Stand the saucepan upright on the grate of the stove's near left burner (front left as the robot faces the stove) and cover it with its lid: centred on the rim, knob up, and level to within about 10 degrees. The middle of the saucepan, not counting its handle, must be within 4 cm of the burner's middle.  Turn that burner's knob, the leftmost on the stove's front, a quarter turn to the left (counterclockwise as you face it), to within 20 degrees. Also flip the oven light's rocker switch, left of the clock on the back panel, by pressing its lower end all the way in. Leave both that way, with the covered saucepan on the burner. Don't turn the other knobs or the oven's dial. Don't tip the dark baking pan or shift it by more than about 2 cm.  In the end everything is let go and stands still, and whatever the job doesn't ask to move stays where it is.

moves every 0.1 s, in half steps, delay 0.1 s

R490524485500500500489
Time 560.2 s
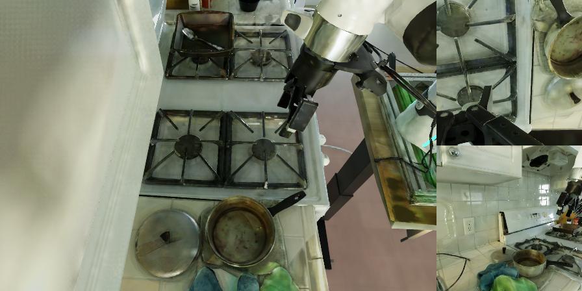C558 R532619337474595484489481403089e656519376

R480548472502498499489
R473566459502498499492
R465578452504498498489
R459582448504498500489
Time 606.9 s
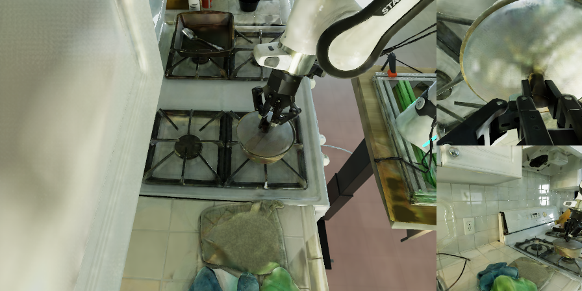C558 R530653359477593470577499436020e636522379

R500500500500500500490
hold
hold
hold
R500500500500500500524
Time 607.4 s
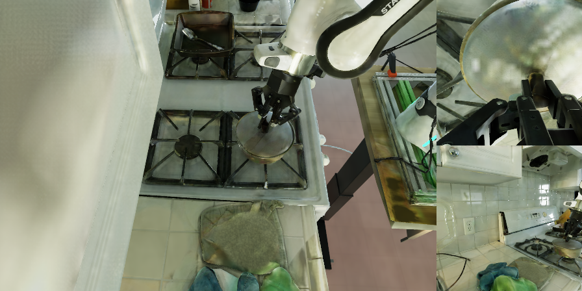C558 R530653359476593470577499436020e636522379

R500500500500500500524
R500500500500500500524
R503502501500500500515
R503502501500500500505
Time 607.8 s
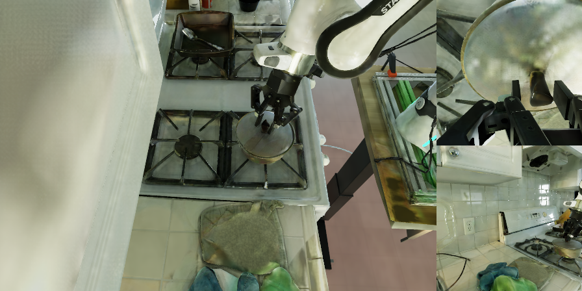C558 R529653359476592470577499436045e636522379

R503502501
R503502501
R503502501
R503502501
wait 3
R503456507
R505408517500504500500
R475398523499514503500
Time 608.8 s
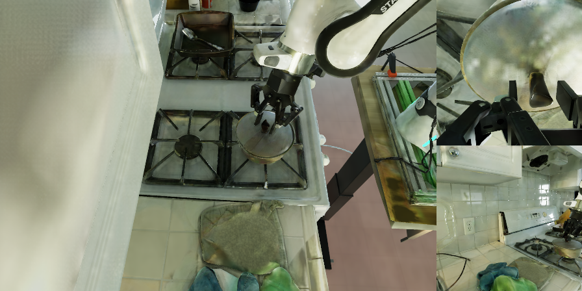C558 R530651359477592469577498437044e637522379

R448402526500524506500
R429424522500530506500
R446456516500522504500
R436472518499524503500
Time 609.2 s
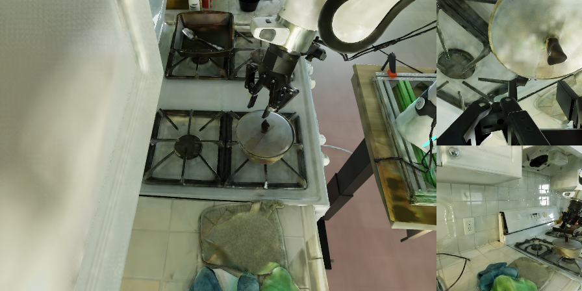C558 R522638362470591472570501429044e642521377

R421480519500528504500
R401480521498532505500
R414486516498526505500
R408488514496528506489
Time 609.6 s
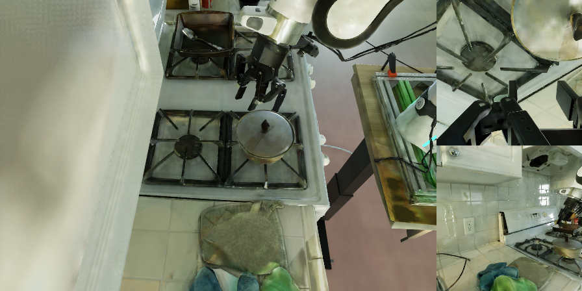C558 R513635365466591475561501421044e638522379

R403488516497530508489
R392484516497532510493
R411488508497526508500
R407490505497526508492
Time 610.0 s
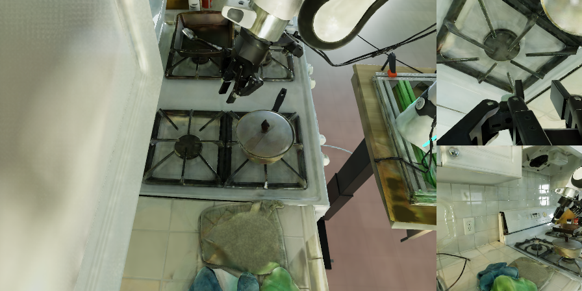C558 R501633369461590480550502413033e631524384

R401488506495528509492
R390486506496532510492
R408490501497526510500
R405490500497526510491
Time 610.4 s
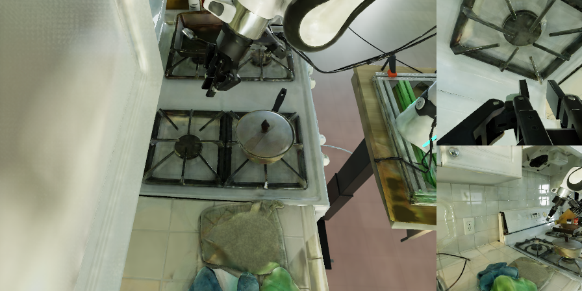C558 R490631372456588484537502407025e624527387

R399490500496528510491
R389486504496530510494
R407488499497524510500
R403490501497524510492
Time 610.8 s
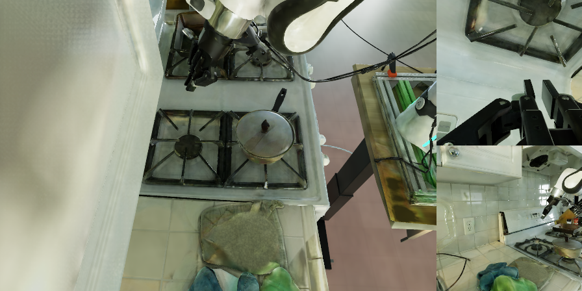C558 R478629374451587489525502403016e617531387

R399490500497528510492
R393486503497530510493
R408490497497524510500
R416492495499522507491
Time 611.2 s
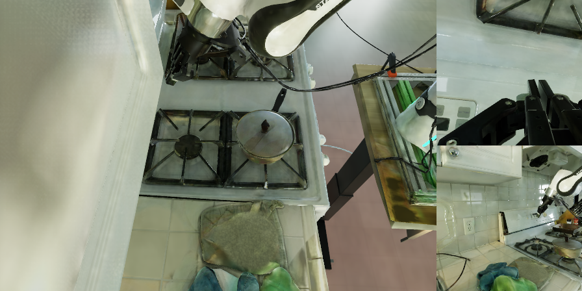C558 R466627377447585495512501401008e610535386

R425494496498520505491
R431494496500518504494
R439494493500514504500
R447496491502512504500
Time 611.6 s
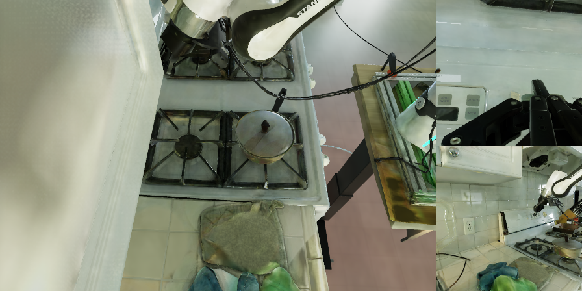C558 R458626378445583498503500400000e605539385

R455496490502510504500
R459496491502510504500
R463496489502510504500
R466498490501510502500
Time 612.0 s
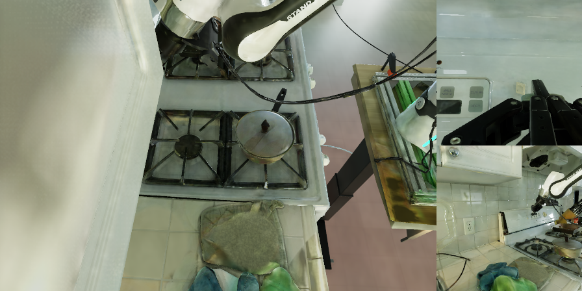C558 R454626379444583500499499400000e602542384

R467498488503508501500
R471498488503506501500
R477498486
R481500486
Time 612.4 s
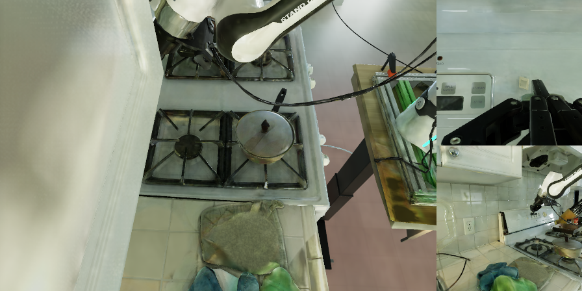C558 R451625379444583501497499400000e600544384

R486500486
R488500486
R490500485
R492500490
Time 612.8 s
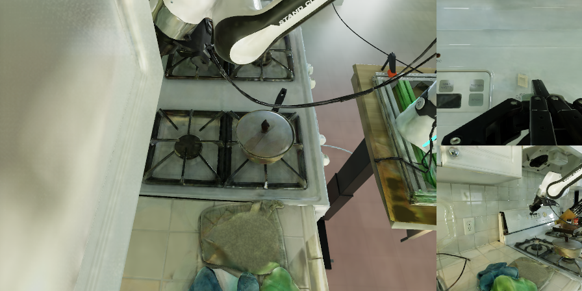C558 R450625378443582503496500400000e599545383

R495500498
hold
R500500504
hold
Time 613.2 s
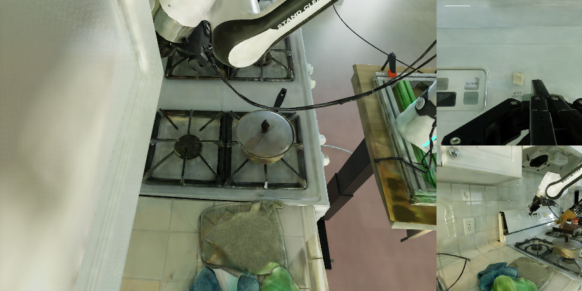C558 R449625378443582503495500400000e598545382

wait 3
R498516505
R494528511
R492530512
R487530516
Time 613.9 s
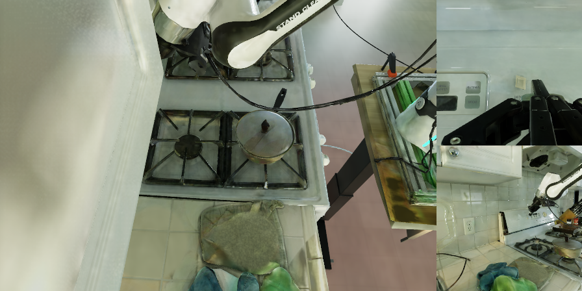C558 R449628378444583503495501400000e598546383

R484526515
R484520513
R483518511500498506500
R483510507499498507500
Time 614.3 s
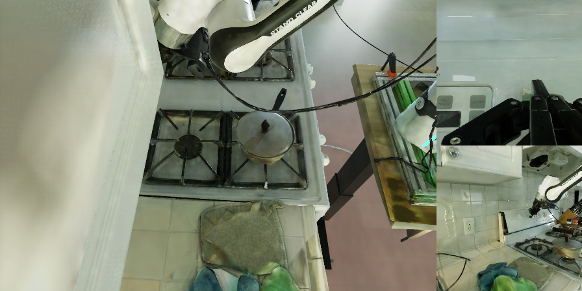C558 R449632380445584504494501400000e596548383

R484510504499498507500
R484512504500498506500
R484514504500498506500
R486510503500498504500
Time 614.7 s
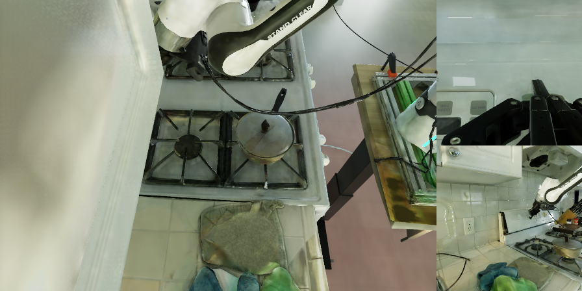C558 R448635381445583504494501400000e595550383

R487504501500498504500
R489498500500498506500
R490496502500498506500
R492496501500498506500
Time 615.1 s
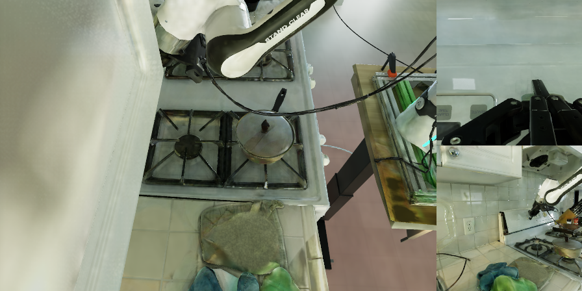C558 R447636381445583504494501400000e594550383

R492496501500498504500
R494498500
hold
hold
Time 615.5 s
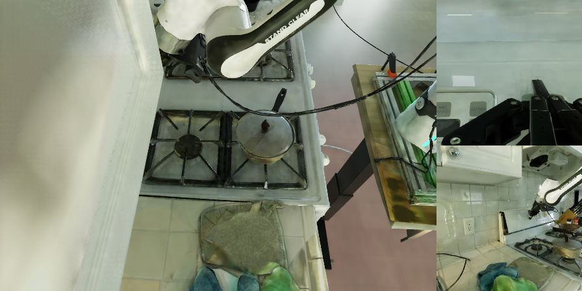C558 R446635381444582503494500400000e594551383

hold
R496500502
R494500502
R492502501
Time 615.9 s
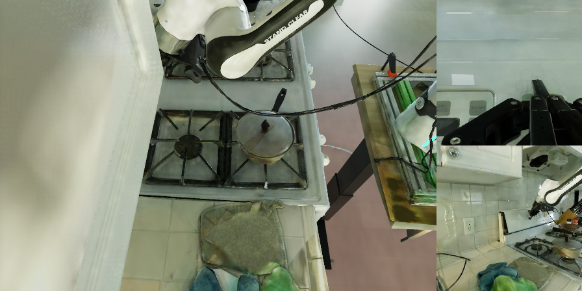C558 R446635381443582503495501400000e594551384

R492502501
R491504499
R491504499
R491504499
